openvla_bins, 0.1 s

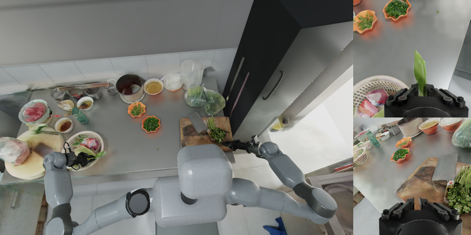R 322 180 1286, -73 -3 68, 63 -41 66, 14. L -550 274 1242, 35 13 93, 46 84 -28, 16. Camera 1430, -2 -48 -87

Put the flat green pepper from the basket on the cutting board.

128 128 128 128 128 128 41 138 126 130 129 132 120 3
